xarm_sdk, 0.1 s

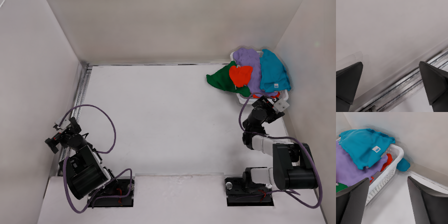R 327 -427 176, 64 -77 1, -75 -63 -21, 61. L 213 549 147, 52 86 3, 85 -51 -16, 95. Camera -170 38 968, 51 1 -86, -1 -100 -2
right.set_servo_cartesian([327.4, -426.8, 176.5, -88.6, -78.1, -141.4])
right.set_gripper_position(547)
left.set_servo_cartesian([213.2, 549.2, 147.3, -78.4, -80.9, -42.6])
left.set_gripper_position(850)

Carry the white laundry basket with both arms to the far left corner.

right.set_servo_cartesian([344.5, -419.5, 165.0, -112.4, -67.3, -130.6])
right.set_gripper_position(397)
left.set_servo_cartesian([213.2, 549.2, 147.4, -78.3, -80.9, -42.7])
